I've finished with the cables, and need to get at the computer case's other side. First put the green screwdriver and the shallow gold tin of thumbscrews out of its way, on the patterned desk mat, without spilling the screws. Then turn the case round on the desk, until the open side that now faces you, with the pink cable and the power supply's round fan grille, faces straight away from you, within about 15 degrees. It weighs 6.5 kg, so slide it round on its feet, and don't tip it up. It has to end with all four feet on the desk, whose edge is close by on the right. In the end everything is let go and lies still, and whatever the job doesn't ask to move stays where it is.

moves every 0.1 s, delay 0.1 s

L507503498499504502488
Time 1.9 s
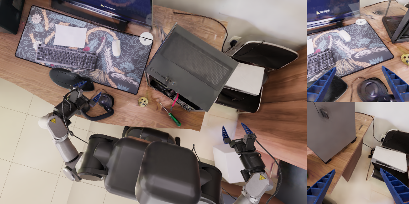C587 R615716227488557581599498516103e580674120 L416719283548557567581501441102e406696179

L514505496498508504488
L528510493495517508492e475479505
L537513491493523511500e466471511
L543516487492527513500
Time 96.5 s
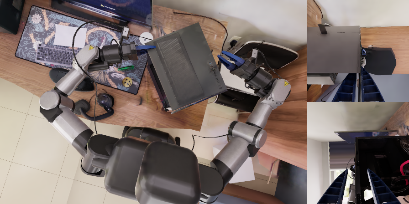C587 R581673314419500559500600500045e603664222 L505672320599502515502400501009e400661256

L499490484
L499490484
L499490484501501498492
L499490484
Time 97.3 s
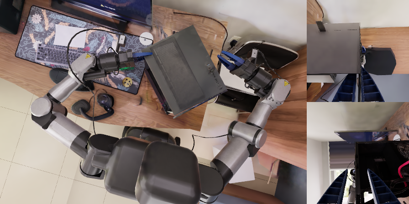C587 R581673314419500559500600500045e603664222 L501672312598502519502400501009e393658249

L500491483501501499492
L500491483
L500491483501501498492
L500491483e493500490
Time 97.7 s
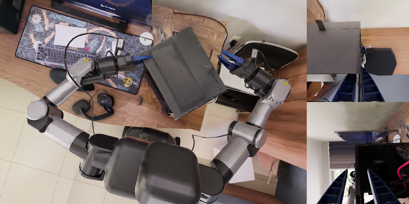C587 R581673314419500559500600500045e603664222 L500672308598502520502400501009e390657245

L500491484
L501491485501501498492
L502491487
L502491488
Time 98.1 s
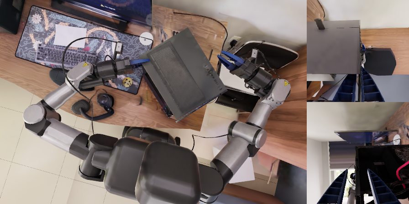C587 R581673314419500559500600500045e603663222 L499672305598502522502400501009e388656242

Re503496499 L503491491501502499492
Re503496499 L504491492502502499492
R501505500 L504491493502503498492
L504490494501503498492
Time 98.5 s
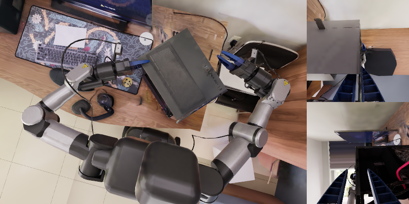C587 R581674314419501559501600499045e603663222 L498672304597502522502400501009e387656241

R501498501 L504490494501503498492
L504491494501502498492
L504491494501502498492
L504491494501502498492
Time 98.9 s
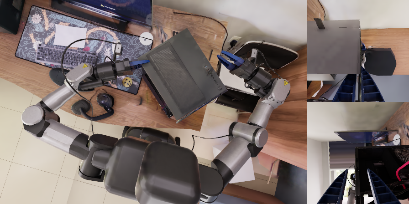C587 R581673314419500559500600499045e603663222 L498672304597502522502400501009e387656241

L504490494501503498492
L504490494501503498492
L504491494502502498492
L504491494502502498492
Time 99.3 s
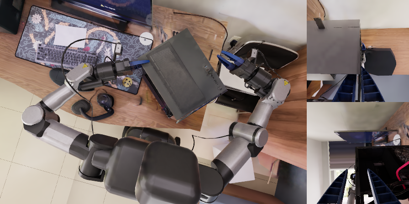C587 R581673314419500559500600499045e603662222 L498672304598502522502400501009e387656241

L504491494501502498492
L504491494501503498492
L504491494501503498492
R502502495500501500460 L504491492
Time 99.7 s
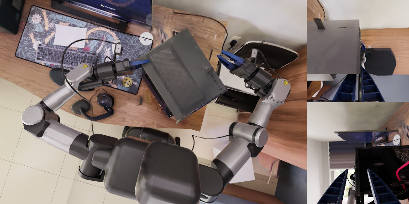C587 R581673314419500559500600500045e605663220 L498672304598502522502400501009e387656241

R505504490500502500460 L503491490501502499492
R509510479499504499469 L502491487
R512513473499506499489 L502491486501501498492
R516519460498507499500 L502490485
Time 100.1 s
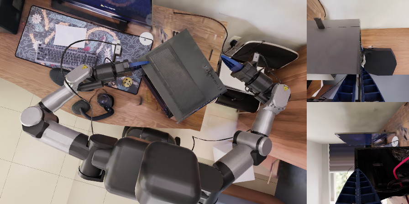C587 R585675308424501564501600500000e612667206 L498672302597502523502400501009e386655239

R519523454497508498500 L502491484
R521526450497509498500 L502491483501501498492
R521525448497509498500 L502491482
R517527447496508498500 L502491482
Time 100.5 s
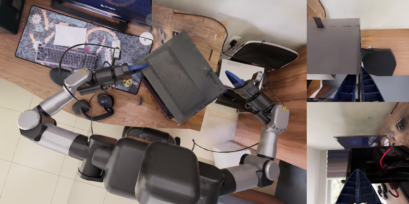C587 R593684289433504574503600497000e618668180 L497672299597502525502400501009e384654236

R513526447496506497500 L502491482502502499492
R506526446496503497500 L502491482502501499492
R502525446496501498500 L502491482
R491524448497499499500 L503491482501501498492
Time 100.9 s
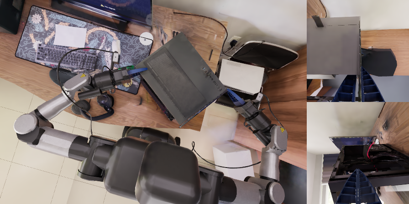C587 R597693268437510577507599493000e617664160 L496672294596502527502400501009e383653232

R484522450497498499500 L503491482
R474519453497498499500 L503491482501502498492
R468517456 L503491481501502498492
R461516458499498501500e480501464 L503490481
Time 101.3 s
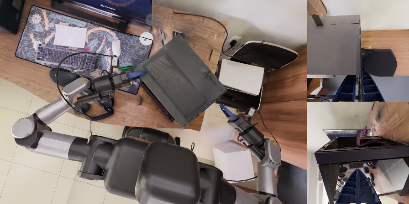C587 R587701250436514575510599490000e612661145 L495672290596503529503400501009e381652227

R458515460 L504491481501501498491
R457513462500498501500 L504491482502501498491e497506487
R456514461 L504491481502501498491
R456514462500498500500 L504490481501502498492
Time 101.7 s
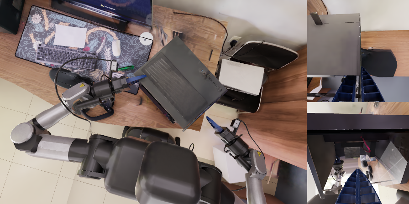C587 R570707235433514573510599491000e604661133 L494672286595503531502400501009e380653222

R455514461 L504490481501502498492
R457513463499499501500 L504491481502502498491
R459512464499499502500 L505490481502502498491
R465510470 L505490482502502498492
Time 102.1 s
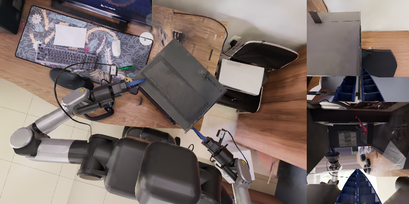C587 R553713220432514572511599491000e595659124 L494672282595503532502400502009e379654218

R471508475499499501500 L505491481502502498491
R480505484 L505491484502502498492
R486503489e488502493 L505490486502502498492
R493501495e491503495 L504492490502502498492
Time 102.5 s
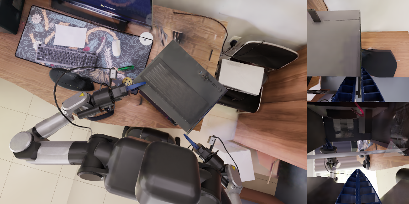C587 R544716212431514571510599490000e589658120 L494672279594503534502400502009e379654214

R497499498 L504494493502503498492
L503496496502503498492
L503497498502503499492
L502499499
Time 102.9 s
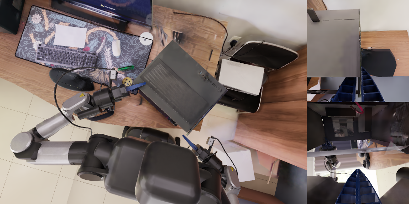C587 R544716212431514571510599490000e587659119 L494672279595501532501400500009e379655214

L501501500
hold
hold
hold
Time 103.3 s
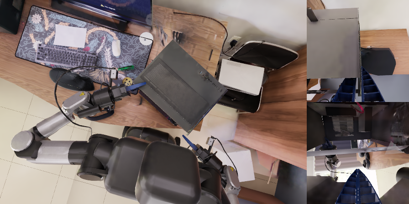C587 R544716212431514571510599490000e587659119 L494672279595500531500400500009e379656215

hold
L500501499500500500532
L500501499500500500532
L500500500500500500524
L500501501500500500505
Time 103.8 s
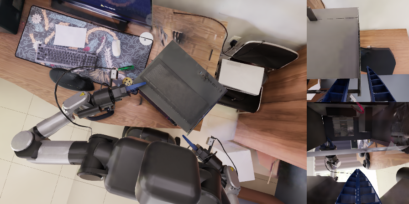C587 R544716212431514571510599490000e587659119 L494672278595500531500400500039e379656215

hold
hold
hold
R491500511 L495500496
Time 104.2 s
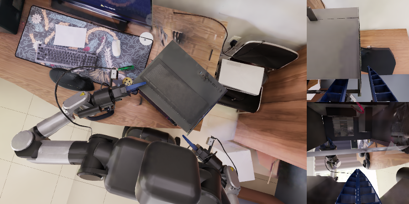C587 R544716212431514571510599490000e587660119 L494672278595500531500400500039e379655214

R482500521500502500500 L491500491
R476497527 L483499485
R476497527 L476499480
R479497524 L470497490
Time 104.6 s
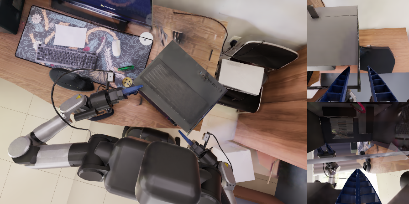C587 R536716221432515572510599489000e588664121 L488671273595500530500400499039e378652207

R481498521 L467495501
R491499515 L465493512
R500498510 L466492517
R506500505 L474493514
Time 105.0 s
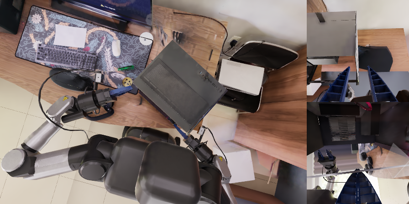C587 R532716228432514572509599490000e590669124 L475668275595500530500400500039e379647200

R508501502500499500500 L483495510
R509501501 L492497505
R511500503 L497499502
R514499505500500500500
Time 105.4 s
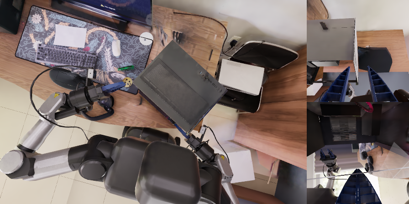C587 R534715227430513570509599491000e592669125 L470667278595500531500400500039e379646200

R517498505500499500500
R520499507500499499500
R522499507499499499500
R524500508499498499500
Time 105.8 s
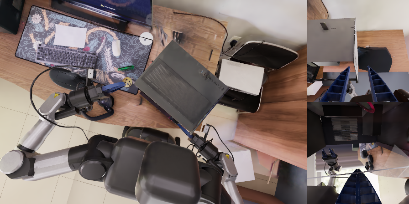C587 R539714228427513568509599491000e596668127 L470667278595500531500400500039e379646200

R525500509500498499500
R526501510500499499500
R526501511500499499500
R526502511500499498500
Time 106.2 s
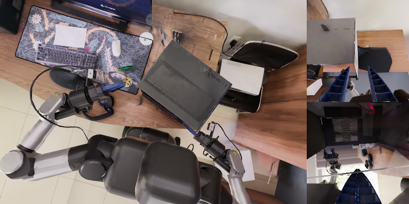C587 R546713229424513563509599491000e600667132 L470667278595500531500400500039e379646200

R526501512500499498500
R526501512500499499500
R526501513501499499500
R526501514500499499500
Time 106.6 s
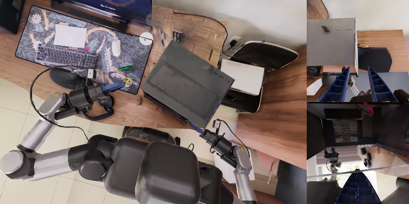C587 R554713231421513560510599492000e605668137 L470667278595500531500400500039e379646200

R526500514500499499500
R525499514500499499500
R525499515500499499500
R524499515501499499500e507507518
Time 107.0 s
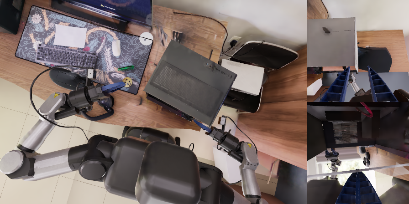C587 R561713234418514555511599492000e608669143 L470667278595500531500400500039e379646200

R524499515501499500500e507508518
R524500516501499500500
R524500517500499499500
R520499516
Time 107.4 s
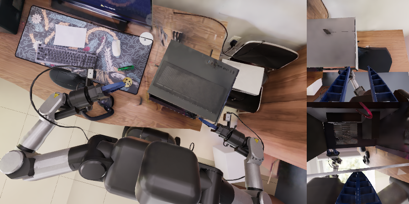C587 R566713235416513552510599493000e611671148 L470667278595500531500400500039e379646200

R500500500500500500500
R500500500500500500500
R499500495
R505501504
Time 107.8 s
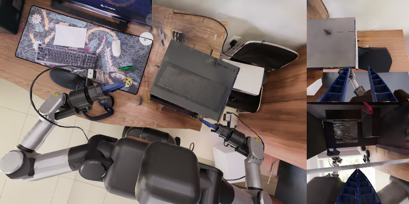C587 R568713236415513551510599492000e611671149 L470667278595500531500400500039e379646200

hold
hold
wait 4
R506500496500502500540
R511499491500504500540
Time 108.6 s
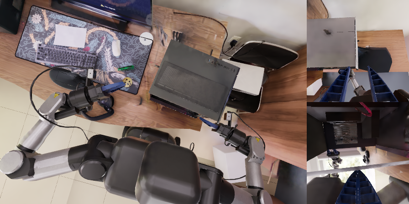C587 R569713236415512552510599492010e610671148 L470667278595500531500400500039e379646200

R521500481500509500535
R528501475500512500515
R531502471499513500500
R532501471499513500500e488483474
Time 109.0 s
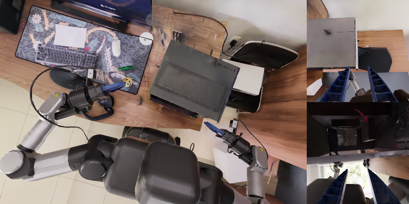C587 R579713227424512564509599491045e608667140 L470667278595500531500400500039e379646200

R524501477499510500500e492486482
R516502484499507500500
R508500493500503500500
R503500497
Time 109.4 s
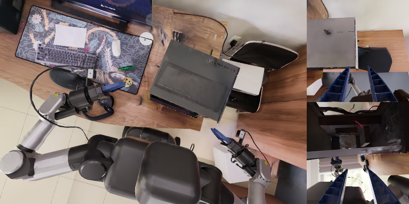C587 R586713221431513571507599490045e605663135 L470667278595500531500400500039e379646200

hold
hold
hold
hold
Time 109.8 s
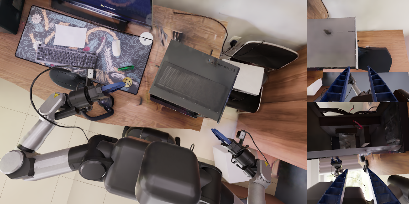C587 R586713221431513571507599490045e605663134 L470667278595500531500400500039e379646200

hold
hold
hold
hold
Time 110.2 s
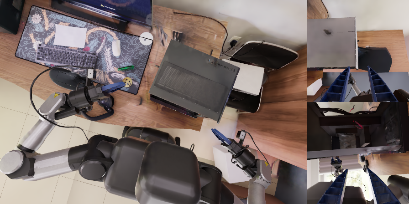C587 R586713221431513571507599490045e605663134 L470667278595500531500400500039e379646200

hold
hold
hold
hold
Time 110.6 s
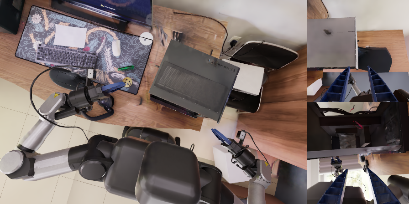C587 R586713221431513571507599490045e605663134 L470667278595500531500400500039e379646200

done
